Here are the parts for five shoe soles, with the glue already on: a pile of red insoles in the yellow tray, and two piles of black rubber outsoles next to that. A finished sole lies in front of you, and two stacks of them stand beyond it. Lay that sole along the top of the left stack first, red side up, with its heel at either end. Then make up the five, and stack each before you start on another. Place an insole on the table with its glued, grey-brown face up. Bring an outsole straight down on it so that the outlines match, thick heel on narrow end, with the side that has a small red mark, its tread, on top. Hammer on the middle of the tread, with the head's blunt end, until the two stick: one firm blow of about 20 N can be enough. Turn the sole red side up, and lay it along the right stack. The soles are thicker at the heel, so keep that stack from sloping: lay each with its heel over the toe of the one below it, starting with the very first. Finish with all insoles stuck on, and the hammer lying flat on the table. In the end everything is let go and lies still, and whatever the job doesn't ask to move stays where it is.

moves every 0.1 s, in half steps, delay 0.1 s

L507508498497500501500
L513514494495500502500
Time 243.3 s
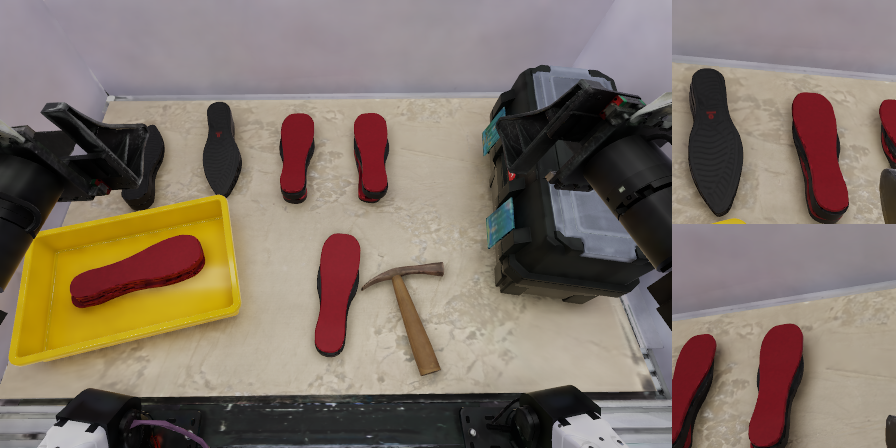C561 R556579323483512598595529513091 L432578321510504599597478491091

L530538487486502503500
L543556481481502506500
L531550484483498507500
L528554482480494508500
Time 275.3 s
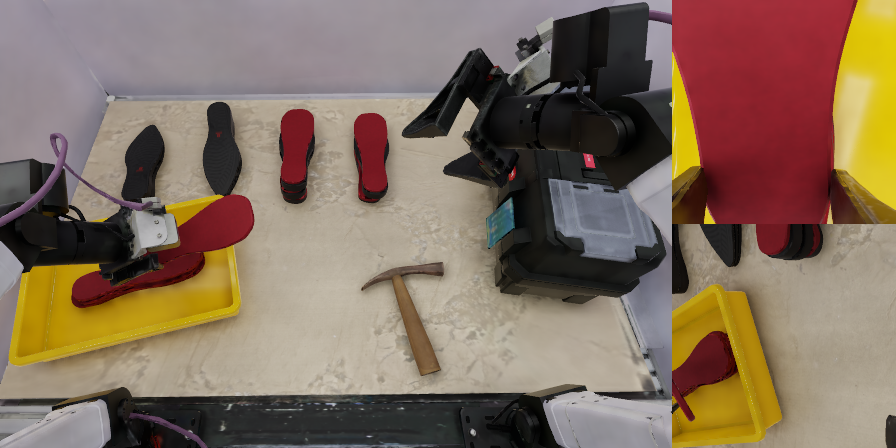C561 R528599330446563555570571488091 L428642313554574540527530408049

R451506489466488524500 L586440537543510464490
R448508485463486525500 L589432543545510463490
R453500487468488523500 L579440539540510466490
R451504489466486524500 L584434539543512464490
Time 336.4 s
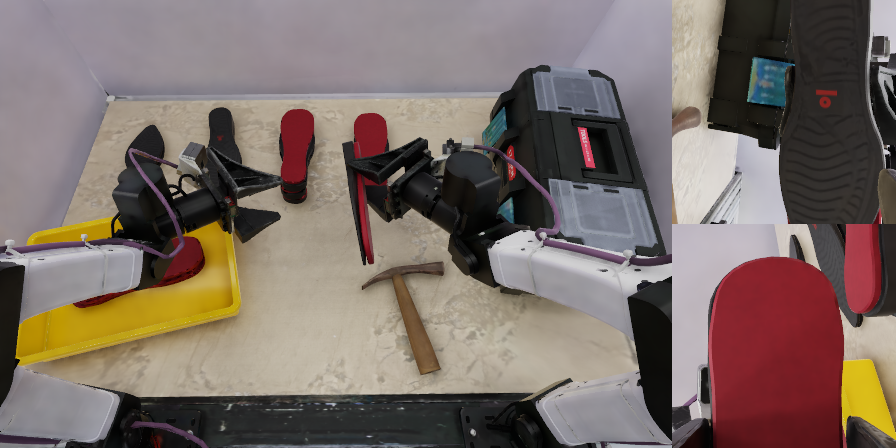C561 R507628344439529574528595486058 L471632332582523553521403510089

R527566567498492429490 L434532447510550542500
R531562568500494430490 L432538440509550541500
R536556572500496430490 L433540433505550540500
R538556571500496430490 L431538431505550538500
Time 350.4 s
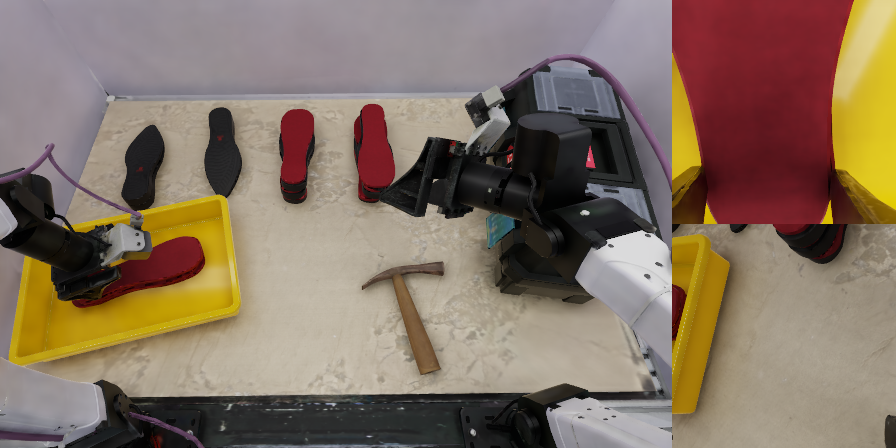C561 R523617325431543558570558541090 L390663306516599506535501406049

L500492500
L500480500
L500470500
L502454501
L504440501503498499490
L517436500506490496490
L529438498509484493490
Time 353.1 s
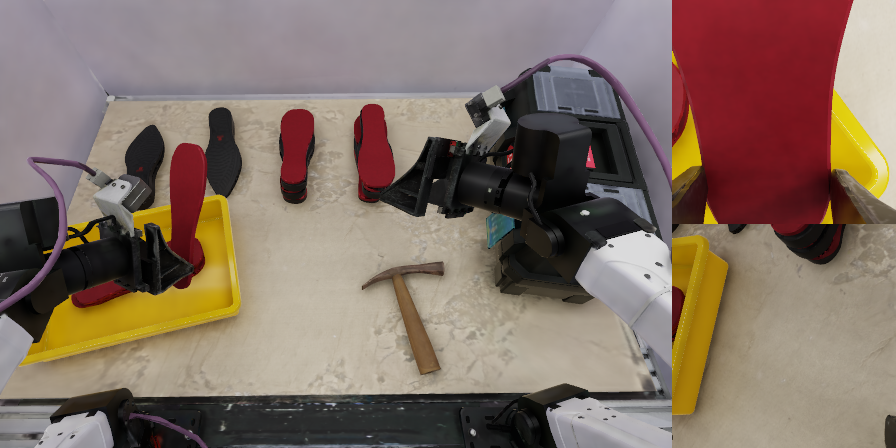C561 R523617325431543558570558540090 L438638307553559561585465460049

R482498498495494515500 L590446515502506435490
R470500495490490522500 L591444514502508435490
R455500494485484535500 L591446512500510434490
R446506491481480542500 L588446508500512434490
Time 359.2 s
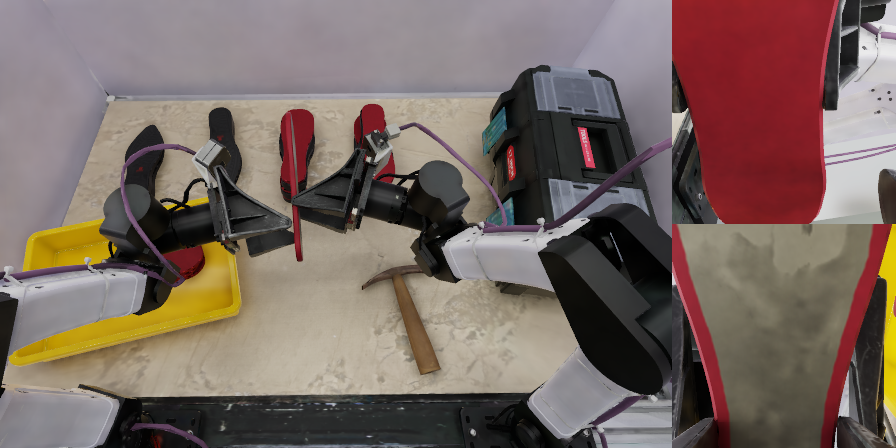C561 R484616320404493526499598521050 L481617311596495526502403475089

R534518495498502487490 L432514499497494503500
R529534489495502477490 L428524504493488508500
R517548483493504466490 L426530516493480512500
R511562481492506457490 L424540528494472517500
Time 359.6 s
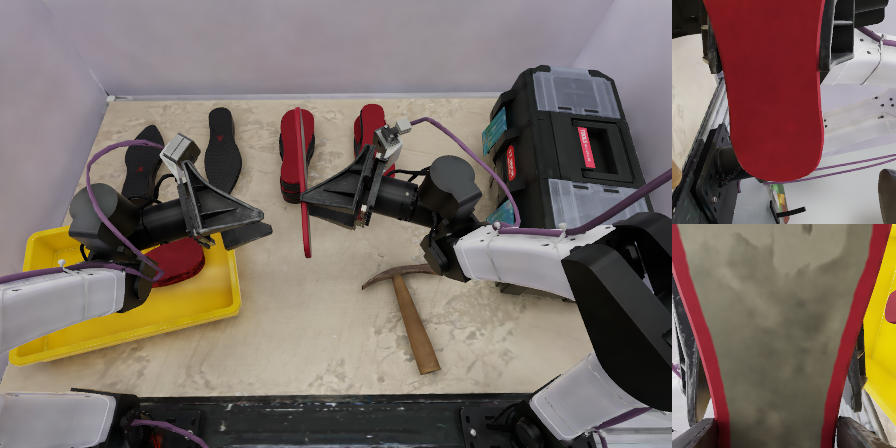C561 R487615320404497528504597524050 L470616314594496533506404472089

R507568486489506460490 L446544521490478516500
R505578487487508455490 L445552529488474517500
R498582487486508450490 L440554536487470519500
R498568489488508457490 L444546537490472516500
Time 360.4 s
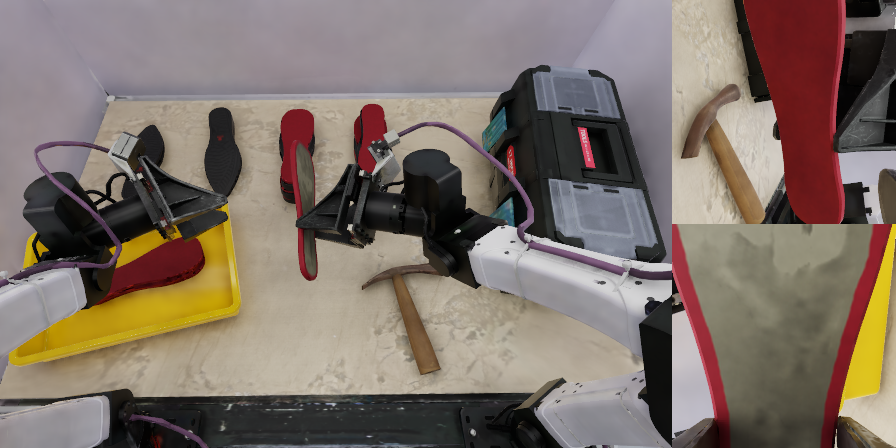C561 R486628316413535534542589517050 L452623326581512558530408477089

R504558489494510453490 L432544546489470530500
R503548491493508459490 L444542537489474526500
R503548491494508457490 L436542541489472530500
R507554492494510453490 L432550541486472533500
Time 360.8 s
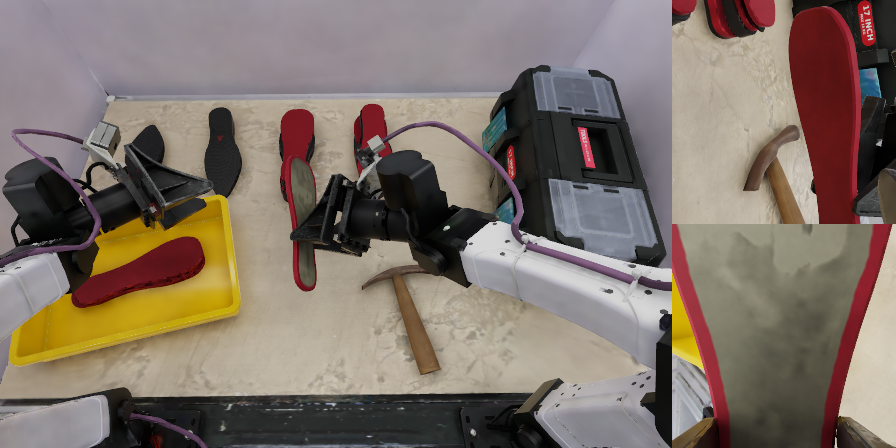C561 R485633313421551535558580514050 L445625332571522567544412481089

R506550494493510459490 L440544536485476529500
R505558491493510455490 L432548541484476533500
R508574490490512450490 L428560542479476535500
R511572493488510455490 L439560533479480529500
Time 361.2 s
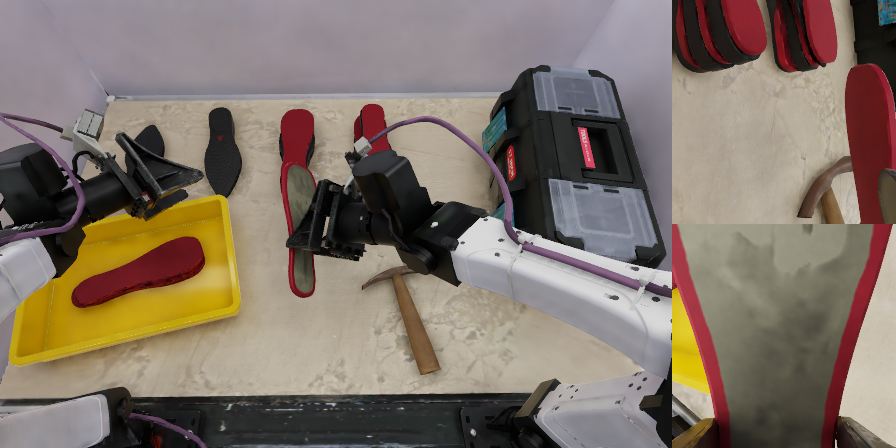C561 R484636312433564538572569512050 L436627338560533573559420488089

R510572491490510452490 L431560537478480532500
R512574490489512447490 L430560536474482537500
R511562493492510457490 L440552530477486530500
R511566487492510452490 L433554533474486535500
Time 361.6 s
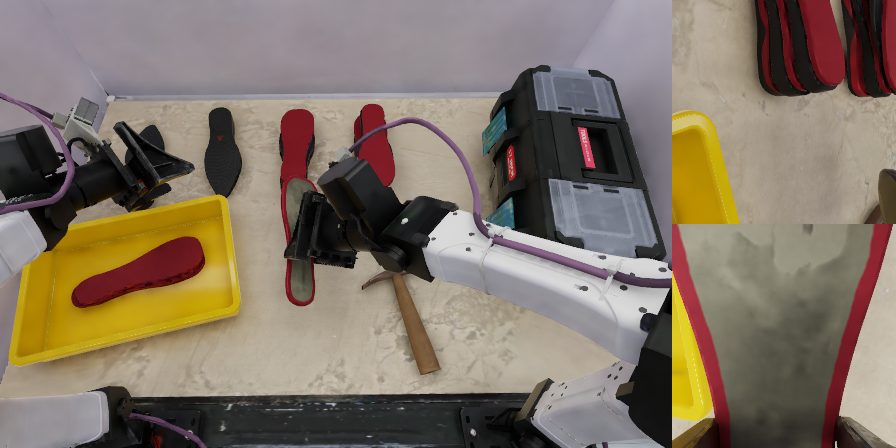C561 R482642310447576538584554509050 L428630346547545575572431496089

R520572486489514447490 L428562529471486539500
R518560492490514456490 L439558523474488531500
R515564488490514452490 L434558525473488535500
R523570485489518447490 L428562523469488538500
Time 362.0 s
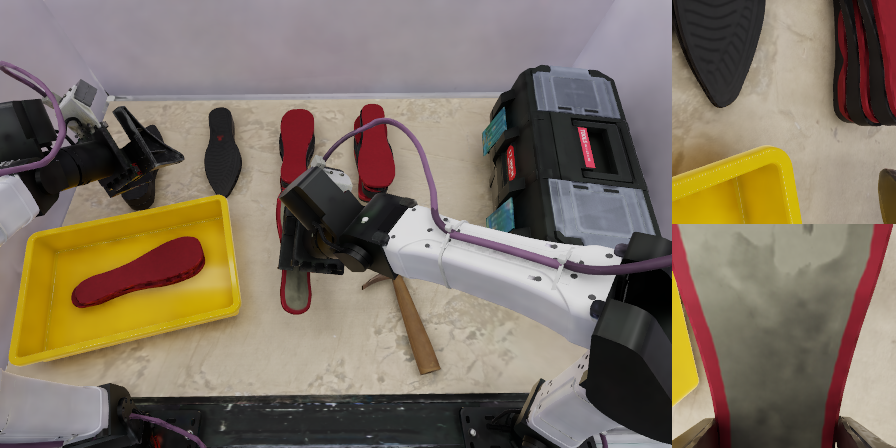C561 R482648308463585538592538507050 L420633351536557574582443504089

R518574485489520441490 L417560536465490543500
R520580480490520439490 L414562539462492546500
R531584479490518445490 L414568533456496546500
R538580484492518450490 L419570524454500545500
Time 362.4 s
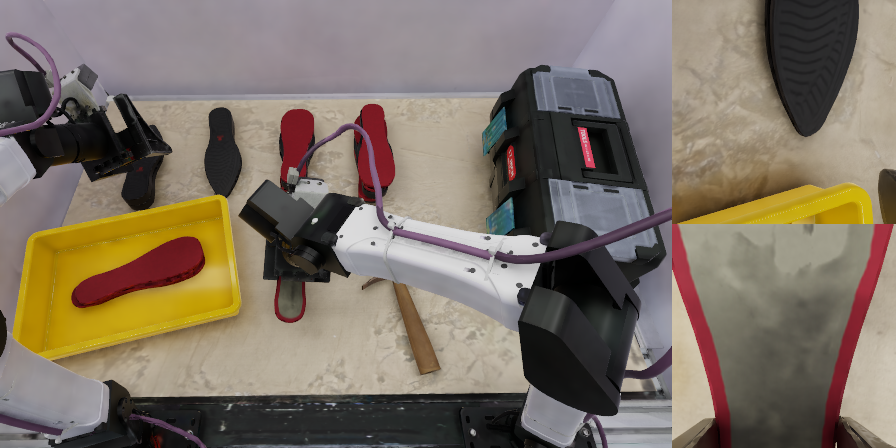C561 R479655306483591537599517502050 L409636360520570568592463512089

R540562489494516464490 L440564506461500533500
R536554496495514473490 L448562496462502529500
R529550496496512482490 L455558490463500527500
R524550498497510484490 L454550503465502526500
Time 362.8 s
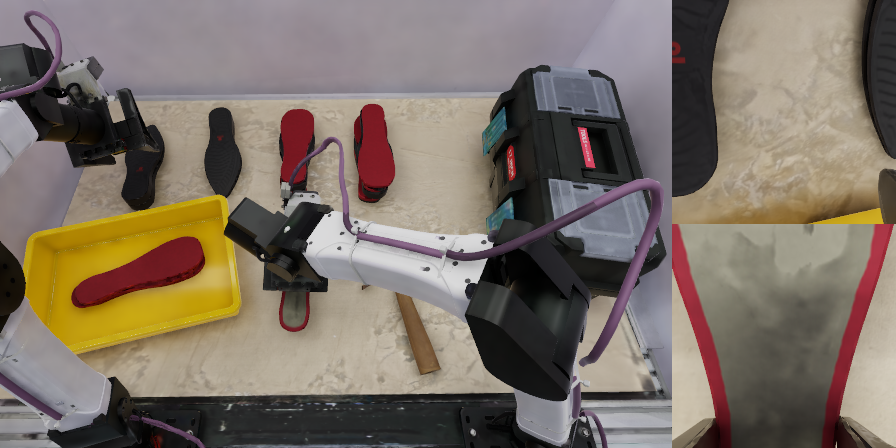C561 R481661305494593537600507499050 L400640365508581559597480515089

R522550497497508486490 L465548498470500519500
R522550497497508486490 L474550491471500515500
R520550497496508488490 L479546488472500513500
R522550497496508488490 L481542493474500512500
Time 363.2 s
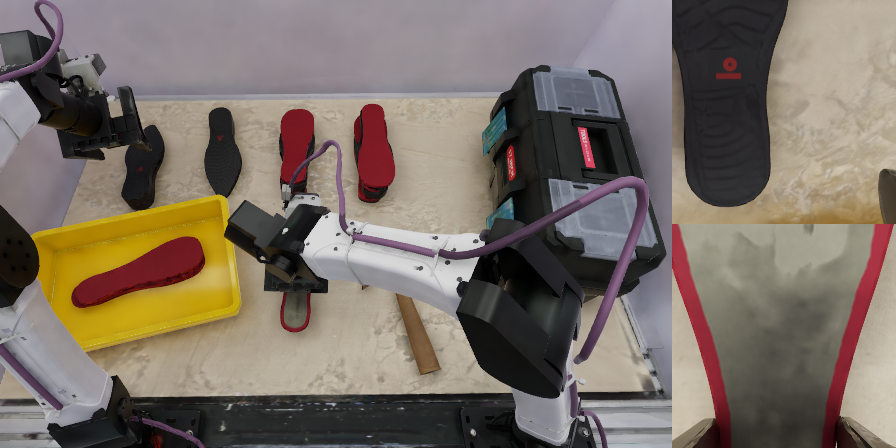C561 R481662305495593536600506498050 L395642367501585552598490515089

R523552495496508488490 L482540496477500511500
R525552496496508488490 L486544491478500509500
R525552494497508486490 L492542487480500508500
R528554493497506486490 L493540491480500508500
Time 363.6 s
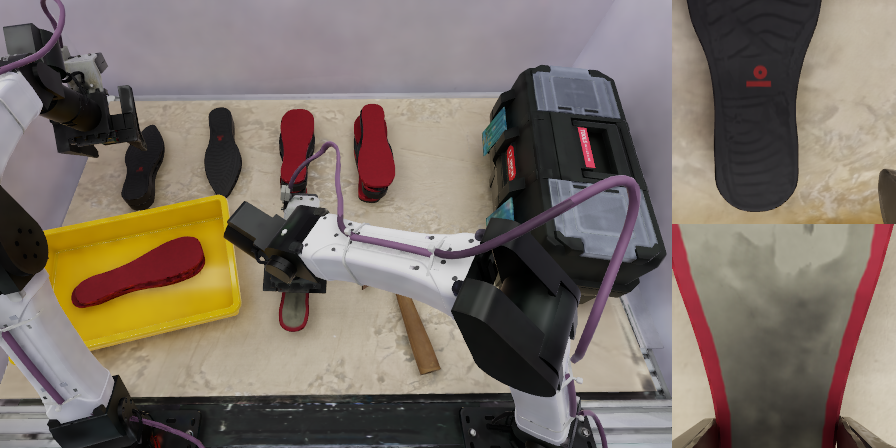C561 R480663306495593537600507498050 L392643369496588548599496515089

R528556493497508486490 L492538493480500508500
R529552491497506486490 L493536495483500505500
R528548493497506486490 L497538490484500503500
R528544493497506486490 L502538484485500501500
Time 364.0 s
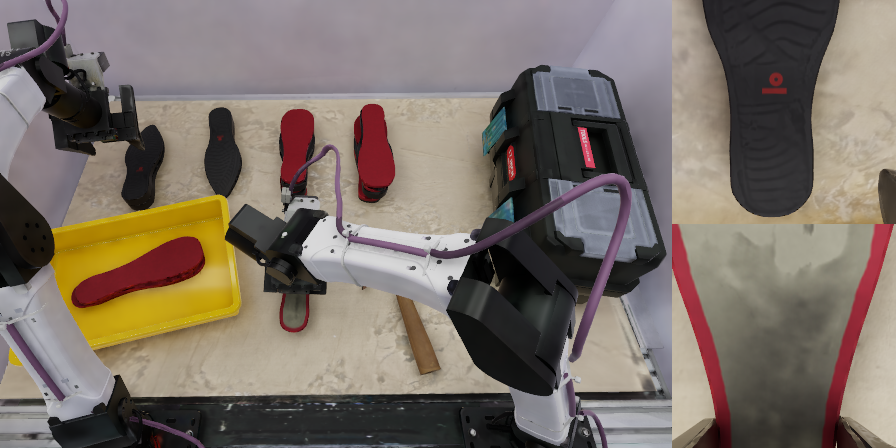C561 R480665306495593537600506498050 L390643370494588546599499514089

R529544491495506485490 L501536485485500499500
R529544491495506485490 L502534488487498500500
R529544491495506485490 L502534490487498500500
R527540491494506487490 L502532490489498500500
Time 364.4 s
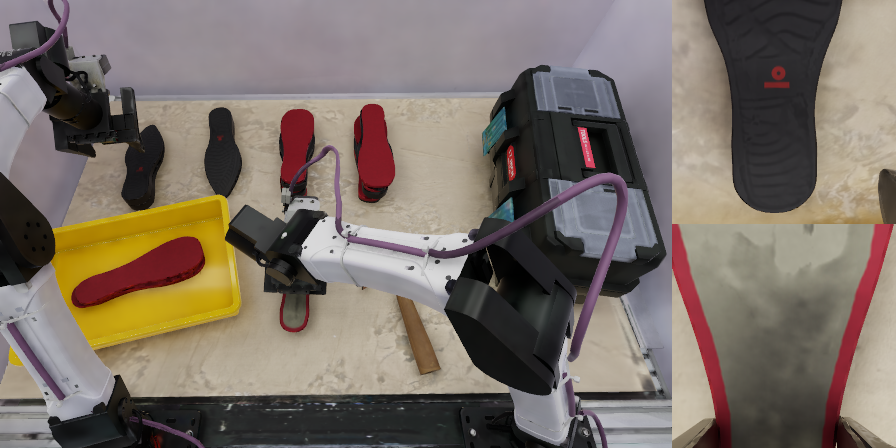C561 R481667306497593537600504497050 L390645369494590544599500514089

R522526493497506490490 L503522492492498499500
R511508498 L503506497
R506496502 L503498499
R502496501
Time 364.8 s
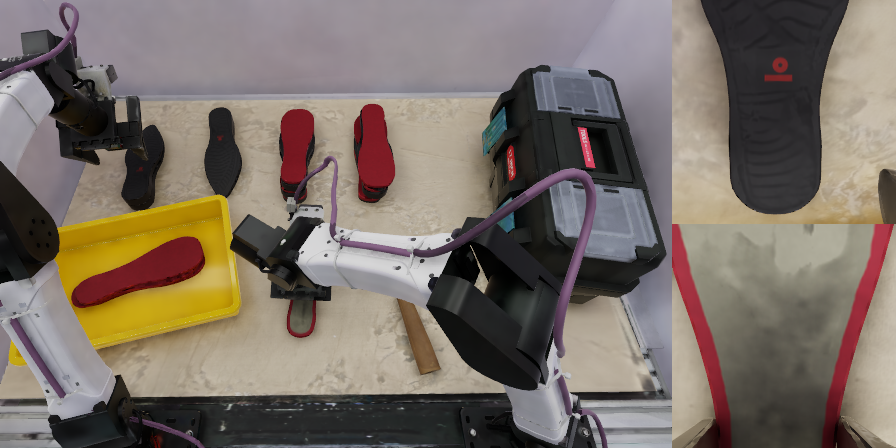C561 R484671305501593536600501495050 L391648368494591540599501514089

R503496499
R503496499
R500496500
R500496500
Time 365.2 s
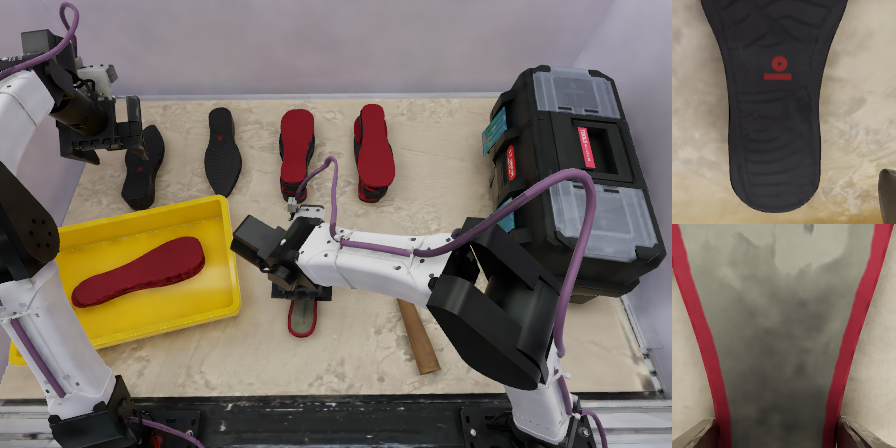C561 R484671305502594535600500494050 L391648368494591540599501514089

R497496501
R497496501
R497496501
R497496501
R497496501499498502540
R497496501499498502540
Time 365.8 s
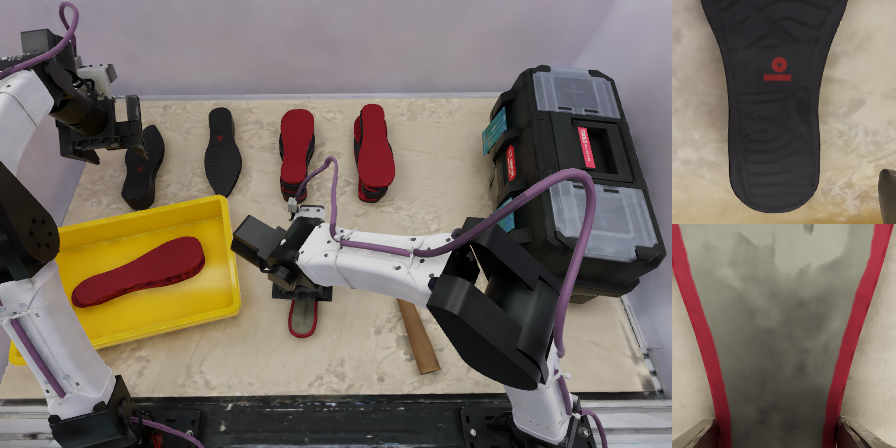C561 R484671305503594535600499494051 L391648368494591540599501515089

R497496501499498502538
R497496501499500502505
R497496501
R497496501
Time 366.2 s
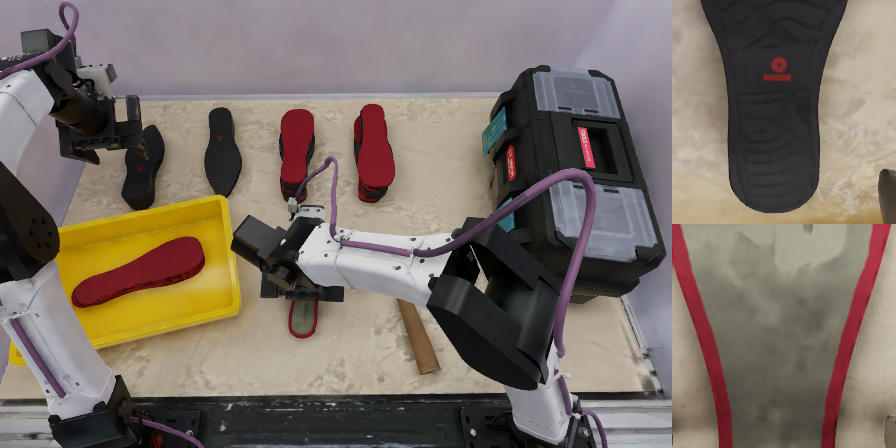C561 R484671305503594535600499494089 L391648368494591540599500515089

R497496501
R496492501 L499508502
R496488501 L501518503
R496474501 L501538504
R496460501 L502558507502498501500
R496442501 L502580505
R498428499 L502590505
R513424500503496503500 L499580508
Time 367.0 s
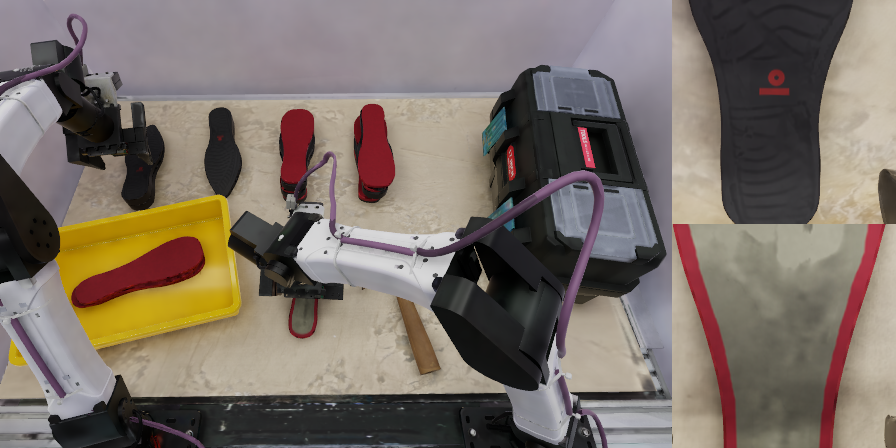C561 R484667305503594535600499494089 L391655368494591540599500515089

R528424499503494503500 L497572508
R558440499504488501500 L498554506
R583458500505484498500 L497540503
R585482499502484494500 L497530501
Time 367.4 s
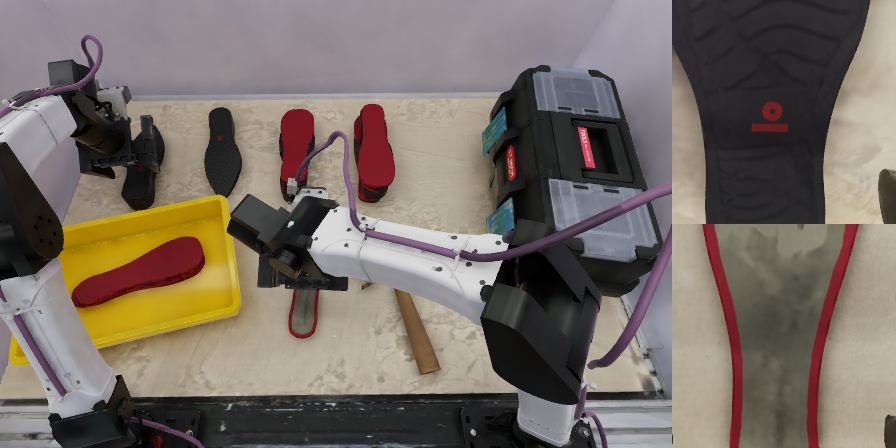C561 R489656305499593538600501498089 L391662369493591541599500515089

R580494503505482498500 L499526497
R572496507508478501500 L500526494
R581500506508476503500 L501528492
R557496508507480505500 L500528489
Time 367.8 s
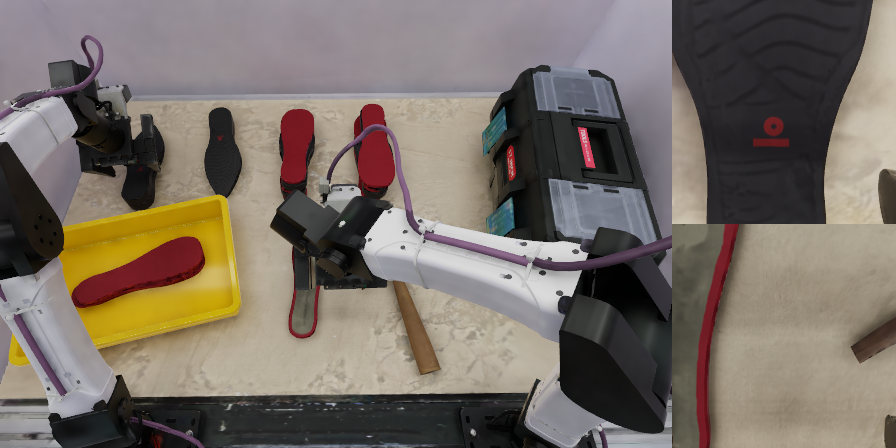C561 R504655304500592539600498505089 L391662370493590543599500515089

R551492512509480505500 L502524490
R552496510509476505500 L500516494
R564504504508476503500 L500504500
R556500505507480505500
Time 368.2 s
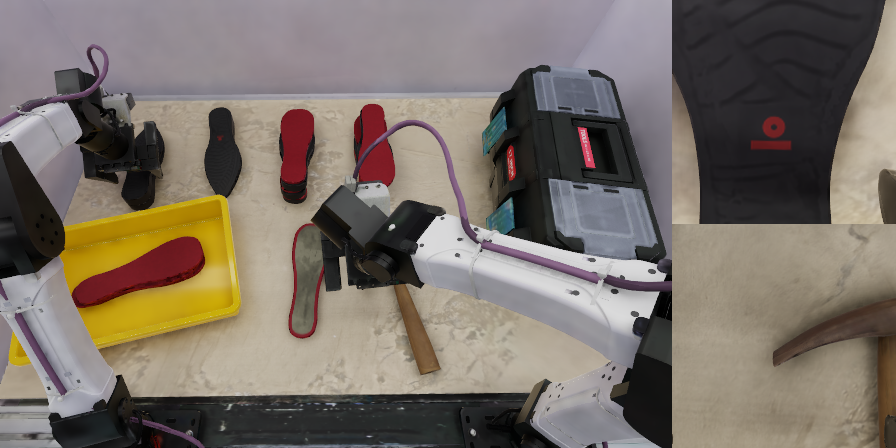C561 R515653305497591541599498512089 L391665369493591541599501516089

R541498510507482505500
R527500508507482505500
R528506506505484504500
R524506504503486503500
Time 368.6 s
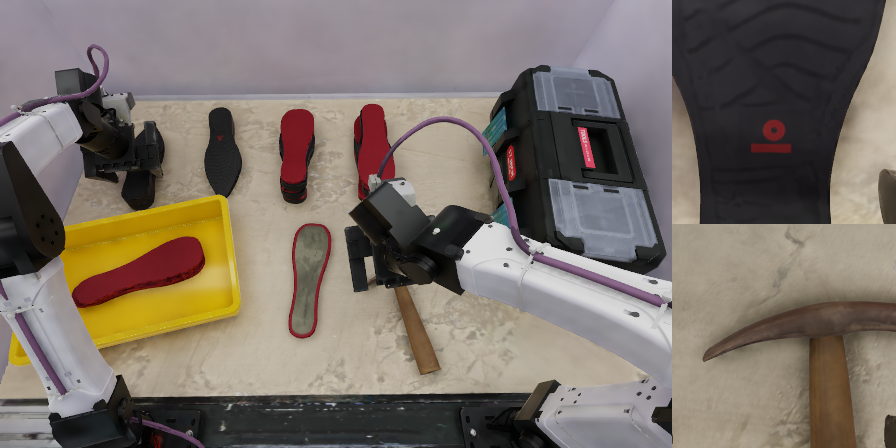C561 R523652306494590544598498518089 L391665369493591541599501516089

R518504504503488503500
R511504504503488503500
R506508502502490505500
R506508502502492505500
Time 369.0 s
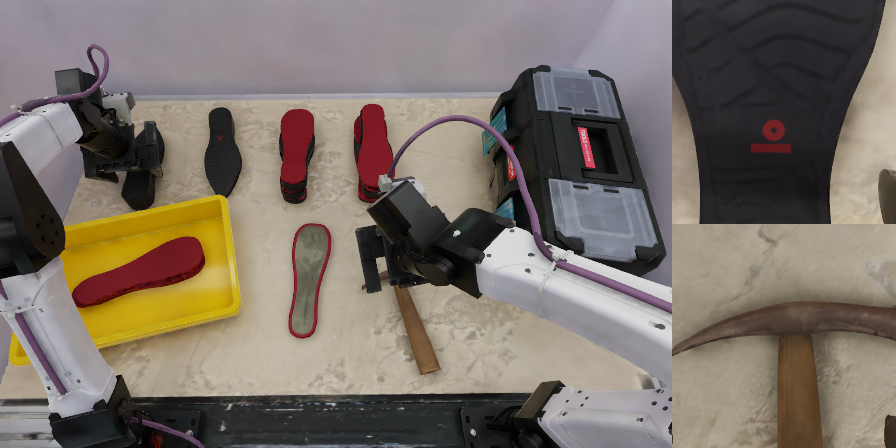C561 R526651306492589544598498521089 L391665369493591541599501516089

R508508503502492505500
R509506503503492503500
R507506505503492503500
R501506504502494505500
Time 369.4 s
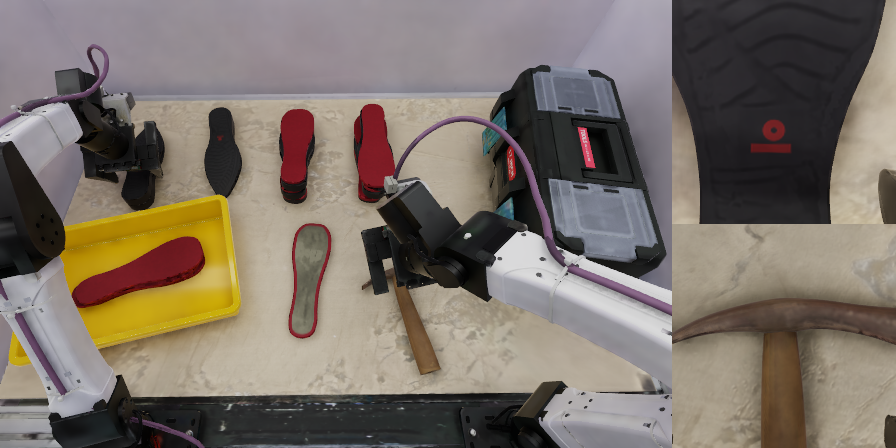C561 R528651306491589545597498523089 L391665369493591541599501516089

R497508503501496504500
R495508502
R495508502
R495508502
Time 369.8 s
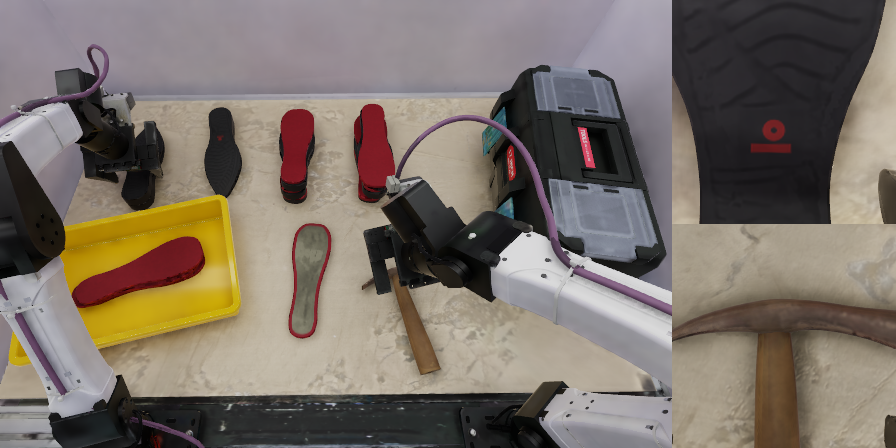C561 R528651306490589545597499524089 L391665369493591541599501516089

R495508502
R496506501
R496502501
R497502501
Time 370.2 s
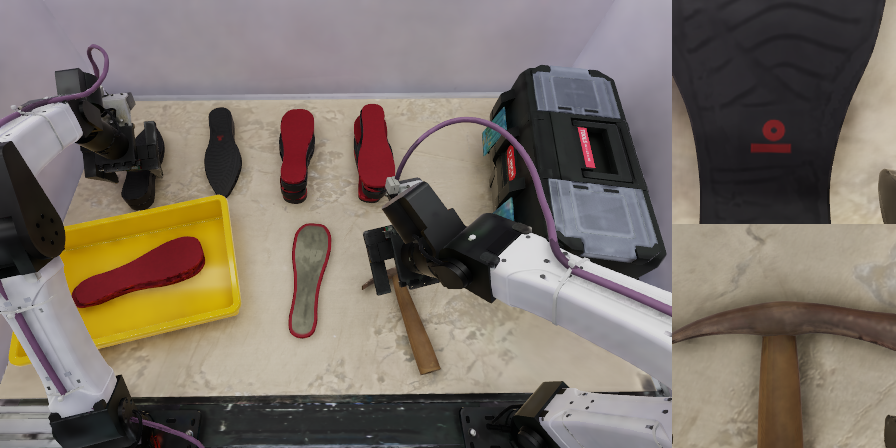C561 R528652306488589545597500525089 L391665369493591541599501516089

hold
hold
hold
hold
